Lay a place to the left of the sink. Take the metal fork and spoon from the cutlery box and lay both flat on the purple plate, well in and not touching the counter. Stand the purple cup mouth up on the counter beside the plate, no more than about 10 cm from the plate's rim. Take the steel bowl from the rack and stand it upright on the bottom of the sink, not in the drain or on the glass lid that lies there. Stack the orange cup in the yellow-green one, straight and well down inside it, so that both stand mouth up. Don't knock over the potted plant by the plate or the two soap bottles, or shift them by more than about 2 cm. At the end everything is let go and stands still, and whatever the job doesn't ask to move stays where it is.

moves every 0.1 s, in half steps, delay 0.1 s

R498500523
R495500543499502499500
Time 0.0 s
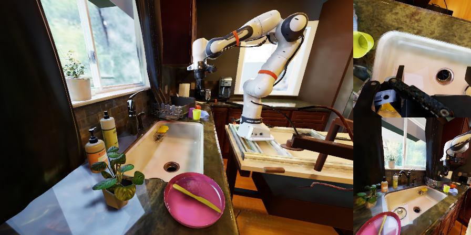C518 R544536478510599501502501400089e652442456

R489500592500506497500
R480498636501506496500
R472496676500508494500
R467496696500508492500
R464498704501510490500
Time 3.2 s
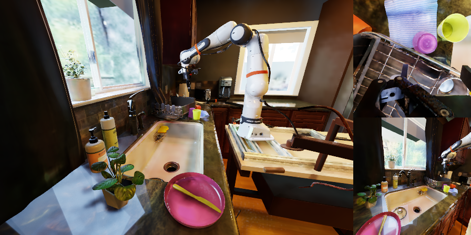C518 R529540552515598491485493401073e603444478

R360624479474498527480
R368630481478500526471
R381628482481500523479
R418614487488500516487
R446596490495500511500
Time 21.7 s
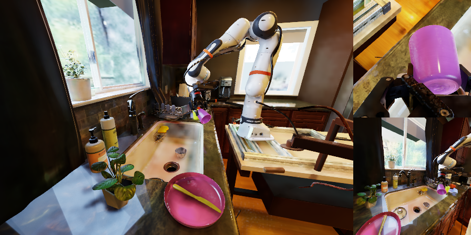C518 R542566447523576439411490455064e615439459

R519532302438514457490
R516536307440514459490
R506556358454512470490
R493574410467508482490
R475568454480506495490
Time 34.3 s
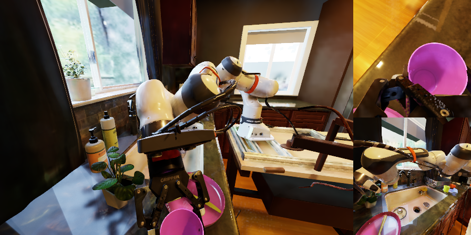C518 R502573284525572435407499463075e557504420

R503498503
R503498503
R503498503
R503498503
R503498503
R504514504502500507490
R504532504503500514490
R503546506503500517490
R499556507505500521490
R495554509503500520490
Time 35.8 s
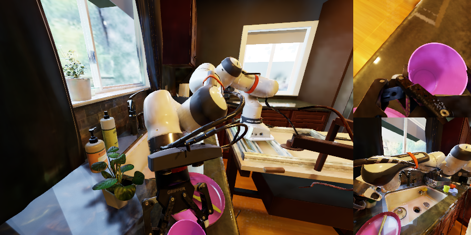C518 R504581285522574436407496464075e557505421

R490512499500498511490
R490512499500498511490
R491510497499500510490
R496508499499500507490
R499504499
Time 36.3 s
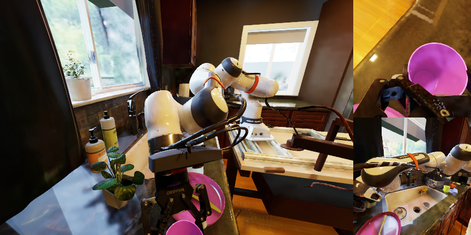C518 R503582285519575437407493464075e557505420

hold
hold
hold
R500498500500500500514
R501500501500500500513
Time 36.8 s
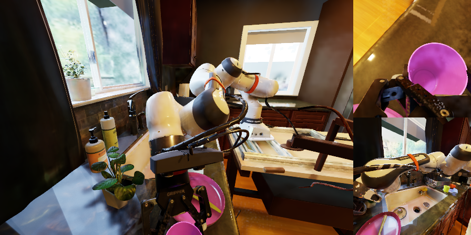C518 R503583285518575436407491464075e557505420

R501500501500500500513
R501500501500500500507
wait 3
R500490511
R499480521
R496468533
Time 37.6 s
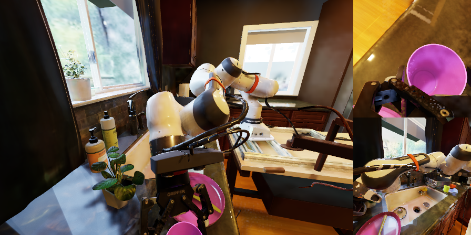C518 R503583285518575436407491464088e557504421

R495456540
R494438552
R495426559
R502416588504500496500
R509410612511500494500
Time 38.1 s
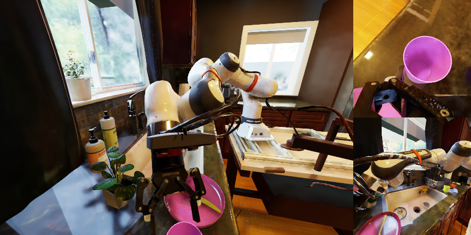C518 R499575292515575436407489465088e556497428

R525416649525504494500
R542422679537508491500
R556428698546512489500e585324582
R563430708551514491500e609324569
R562434712552516492500
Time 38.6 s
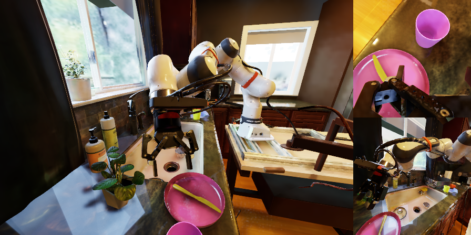C518 R499562318514584447406494466088e560477443

R559436715552518495500
R554440715549520495500
R551444713545522496500
R545452710540522496500
R542456707534522497500
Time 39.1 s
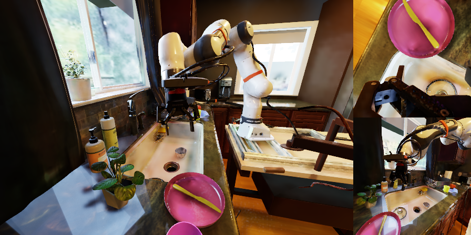C518 R503553356511595472403504475088e579454452

R539464704528522497500
R535468700524520498500
R529474697518518501500
R526480692514518500500
R522484688510518501500
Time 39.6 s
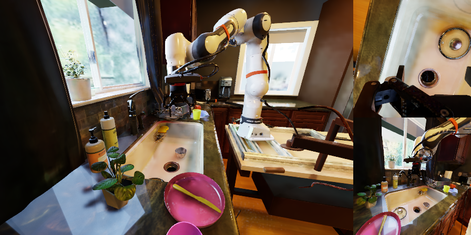C518 R504549396508599487401507492088e600443454

R520488683507518501500
R518492678504516501500
R513494674501516501500
R515494669501516501500
R514494667499516501500
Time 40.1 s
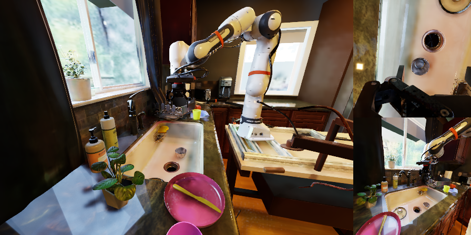C518 R505549435505600493400505508088e613439452

R520494664497516503500
R524492662497514503500
R533490659494514503500
R537490658494514503500e519496518
R547488656493512502500
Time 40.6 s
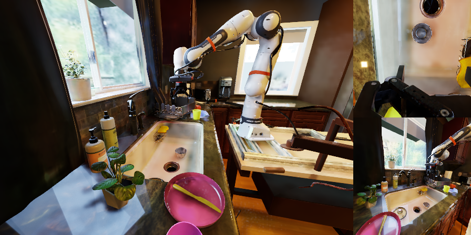C518 R510549473503600494403505522088e617439455

R554486655493512502500
R564484650493510499500
R574482649493508496500
R585480646491506495500
R592476644490506493500
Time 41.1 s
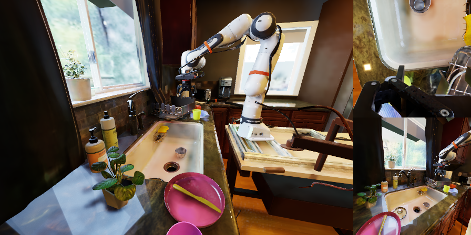C518 R522548507500600490406504535088e619438459

R595472644489504492500
R595470644489504492500
R592470647487504490500
R588474648487504490500
R575484647486506492500
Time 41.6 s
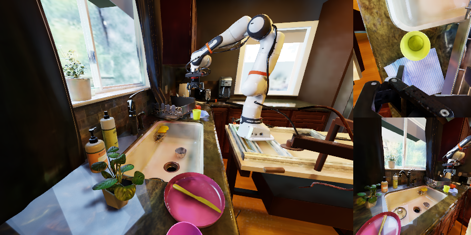C518 R543544537500599486410506543088e621438464

R564494644484506490500
R544508636486508492500
R528520632486508492500
R509530620486508495500
R498534609486508495500
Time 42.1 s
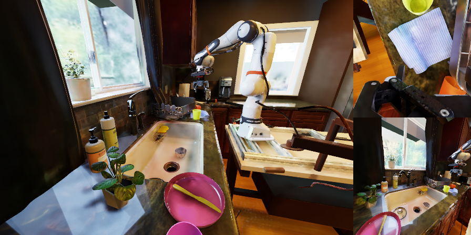C518 R558543563500598482416509553088e617440475

R484526574487504496500
R475516540489498497500
R471506513489494500500
R470498499489494500500
R472494495490494502500
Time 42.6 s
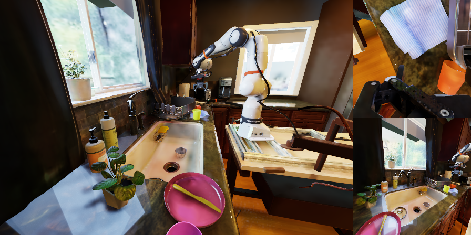C518 R561548575501598480419512557088e611444486

R473496493490494502500
R473500496493494502500
R479502499496496501500
R487502499
R496502501
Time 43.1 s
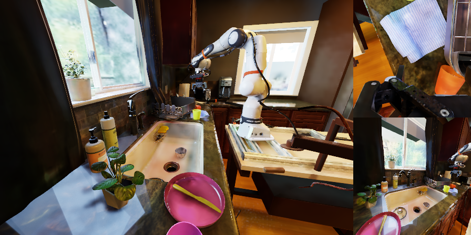C518 R557547574501597477417514554088e610445488

R503498500
R504498499
R504496499
R503498497
R503498497
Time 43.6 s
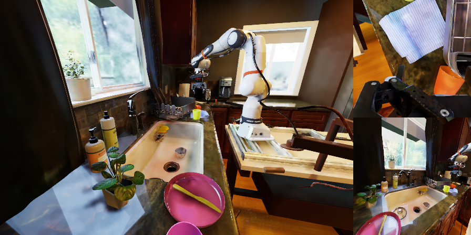C518 R557547575501597476417514554088e609446489

R501498496
R501498496
R501498496
R501498496
R505508518499506501500
R505518541499510501500
R504528559497514500500
R499538574497516500500
R490546579497518500500
R487550582496518499500
R487552582496520499500
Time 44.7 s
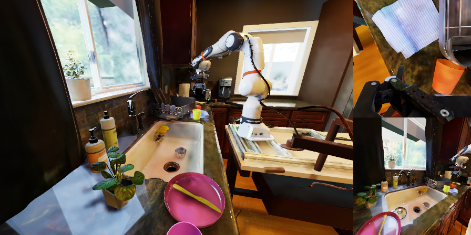C518 R558550582497597475421513559088e608449495

R486550584496520499500
R487552582497520497500
R487556582497522497500
R484576571496520496500
R484594563496520496500
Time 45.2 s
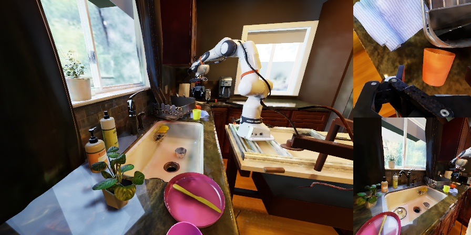C518 R557558594493596474426513567088e605456505

R485598541497516497500
R485592527500512497500
R488566521503508497500
R489538520504508496500
R490520519504506496500
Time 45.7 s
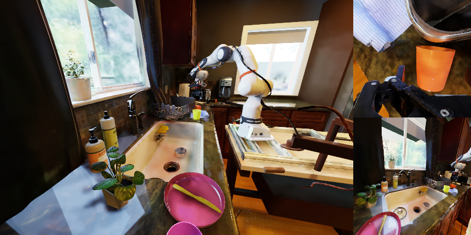C518 R556572597491595470430515570088e602463513

R490512519506506497500
R490512519506506497500
R490514516504506496500
R492514514504504496500
R495512511
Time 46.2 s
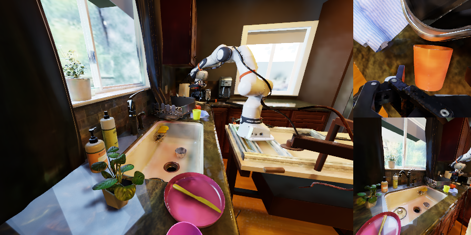C518 R555572599491595471431515571088e602464513

R499510507
R503504506
R506500503
R506496503
R506496500
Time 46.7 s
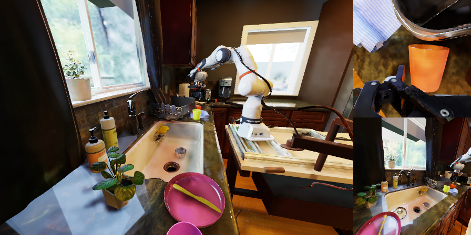C518 R554574600492596473432515572088e600465514

R504498499
R503498497
R503500497
R503500497
R503500497
R503500497
R504500496
R503500497
R501498496
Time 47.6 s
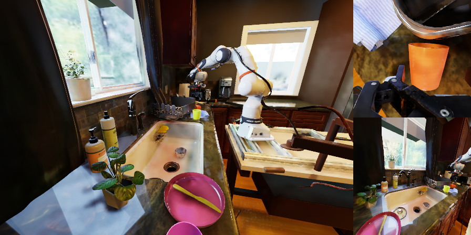C518 R555574600492596473432515572088e600465514

R501498496
R501498496
R500514492499504501500
R500528489499508501500
R498556482499510501500
R493578479501512501500
R488582480501510501500
R483576481501508504500
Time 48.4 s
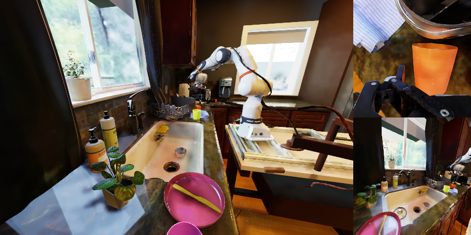C518 R556580598493596472434517573088e600466514

R480558486500508506500
R480544489502508507500
R482526496502508507500
R483514497502508507500
R483508500502508507500
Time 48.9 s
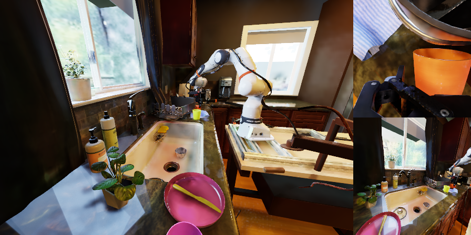C518 R556590595494596472434517573088e598468515

R483504500502508507500
R483504500502506507500
R483504500500506506500
R487504499500506506500
R492504500
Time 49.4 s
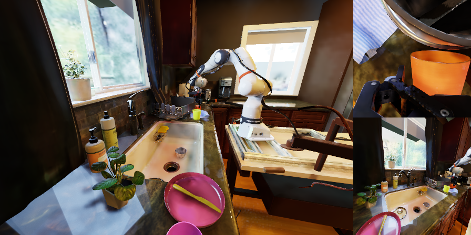C518 R554590595492596473435516574088e598468515

R499502501
hold
hold
R501500501500500500460
R500500500500500500460
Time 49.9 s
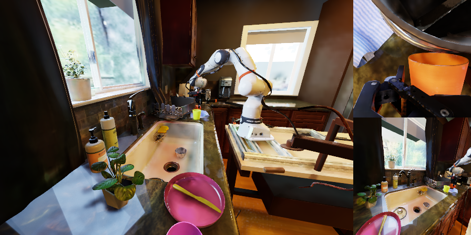C518 R554591595491596473436515576087e598468515

R500500500500500500460
R500500500500500500460
R500500500500500500460
R500500500500500500460
R504478504500498500460
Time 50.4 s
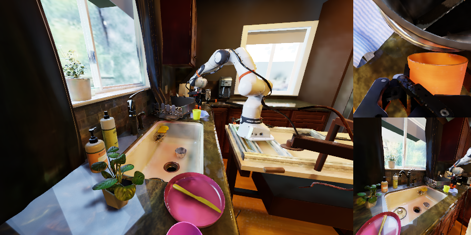C518 R554591595490596473436515576073e598468515

R507456507
R517414514
R524378518
R531348516
R537336516
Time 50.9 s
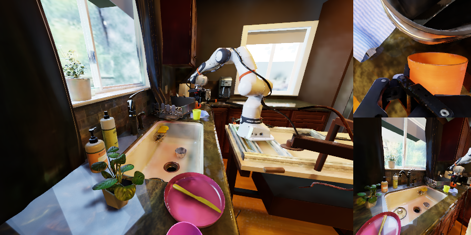C518 R554582598488596474437513576073e600465514

R543334516497498494490
R546340516497498492490
R543358505504482487490
R538374495511468486490
R528412471522442483490
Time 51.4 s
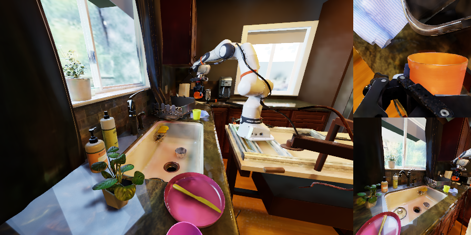C518 R559554602488596476435511575073e605458508

R517442450531422480490
R510466432535410478490
R507478423541404478490
R510480421539402477490
R513476421539400474490
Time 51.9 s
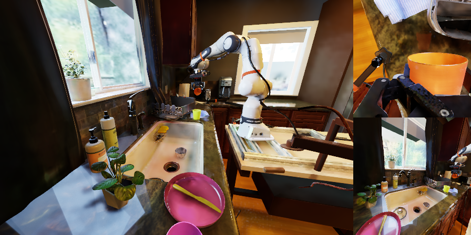C518 R558545597506600495409507541073e607449496

R511472422536400471490
R506470425535400467490
R497470428532402461490
R492468431529404456490
R482466435527406449490
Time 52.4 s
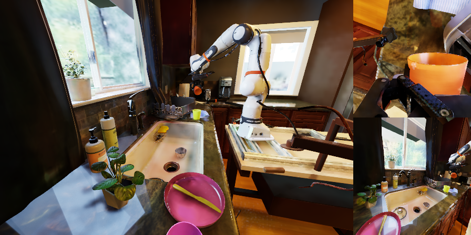C518 R555541585519595525404523486073e612442479

R476464441526408444490
R469464445524410440490
R468462450524412437490
R475468448523416430490
R486470445521422426490
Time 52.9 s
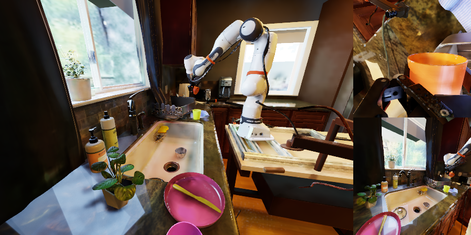C518 R546538573527581553437556447073e614439469

R502478438520430419490
R513484435520434413490
R526492430518440409490
R531498427518446406490
R531500427517452402490
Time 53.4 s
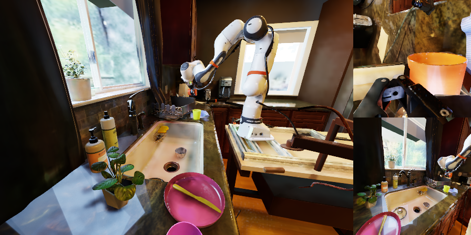C518 R544540560534559573497579438073e613439465

R527500429516456399490
R516502435515460398490
R507506438514464396490
R499508443514472394490
R491510446514478394490
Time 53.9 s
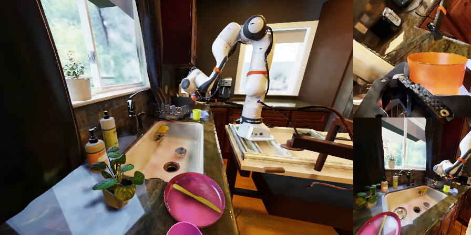C518 R550544544540530587557566451073e606441464

R482510449514482394490
R474512450514486394490
R469514457512490404490e372570524
R465516461512494412490e380572515
R467526479510496438490
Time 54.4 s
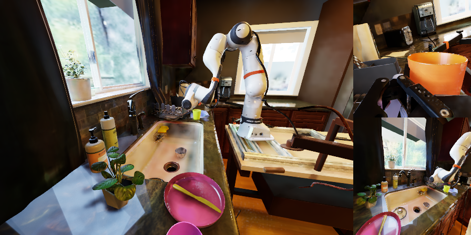C518 R551549532539500592590520462073e589449470

R470532493511498460490
R473520508509500476490
R476502513508502486490
R476486513508500491490
R475478512508500494490
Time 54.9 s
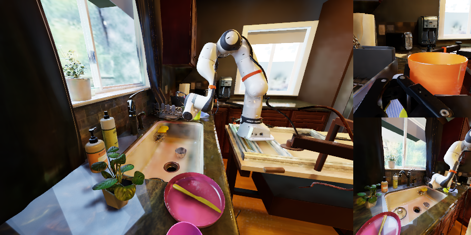C518 R550557528537491593593502463073e577457472

R476474510508498494490
R479474510508498494490
R483482509507500493490
R489490506504500496490
R493498502
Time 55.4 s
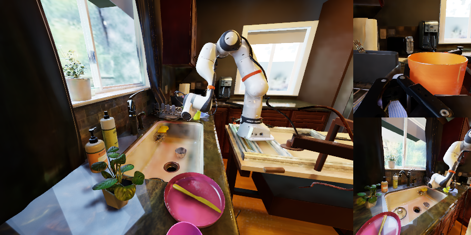C518 R548554530536487592593501463073e576457472

hold
hold
hold
hold
hold
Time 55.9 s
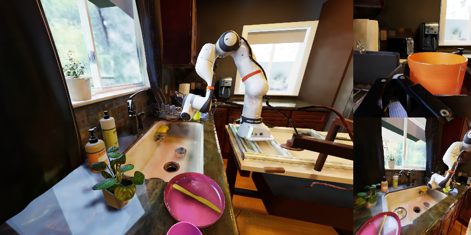C518 R547554530536486592593500463073e575458472

hold
R501516501
R501536501
R501556501
R500572500
R500572500
R500566500
R499554499500500506490
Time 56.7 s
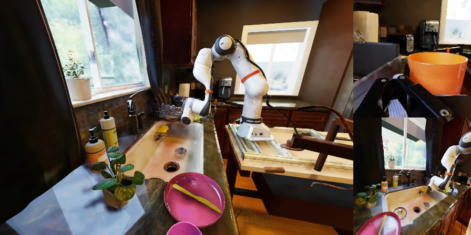C518 R547562530536486592593498463073e570463474

R499544499502500507490
R499530499502500507490
R500518497502500507490
R501510499502500507490
R501506499502500507490
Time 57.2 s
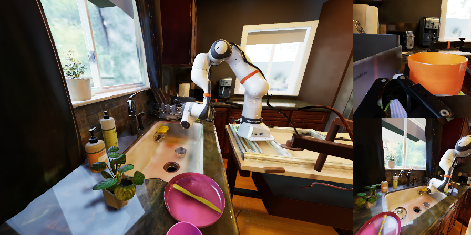C518 R547569530536487592593499463073e566468476

R501504499500500506490
R503504497
R504504499
R504504499
R504504499
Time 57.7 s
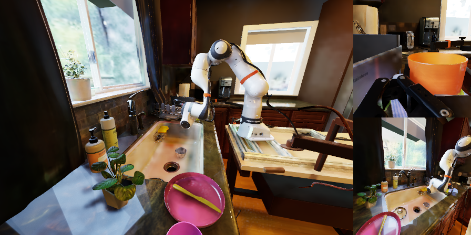C518 R547569530536487592593501463073e566468476

R504504499
R504504499
R504504499
R503502497
R503502497500500500516
R503504497500500500516
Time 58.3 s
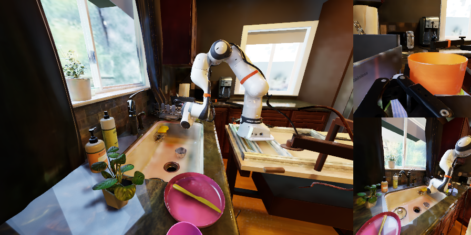C518 R547569530536487592593501464073e565469476

R503504497500500500516
R503502500500500500510
hold
hold
hold
